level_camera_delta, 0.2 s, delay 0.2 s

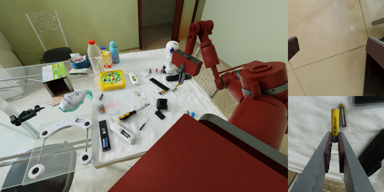R 218 520 645, -1 100 2, -59 -2 81, 8. L -408 994 -266, -17 97 17, 71 0 71, 94. Base. Head -46 45. Camera 585, -1 70 71, 100 1 0

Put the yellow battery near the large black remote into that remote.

R514493516502508501492 L500500500500500500500 E500500
